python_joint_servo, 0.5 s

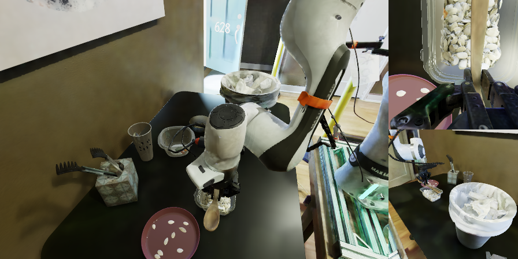R joints 7 21 19 -137 -33 155 -43, 435 220 108, 6 -11 -99, -99 -14 -5, 19. Camera 352 564 655, 32 -72 -61, -93 -38 -3
arm.servo_j([0.127, 0.372, 0.324, -2.397, -0.584, 2.703, -0.749])
arm.gripper.move(0.019)

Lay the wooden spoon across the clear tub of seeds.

arm.servo_j([0.155, 0.429, 0.289, -2.375, -0.635, 2.728, -0.705])
arm.gripper.move(0.000)
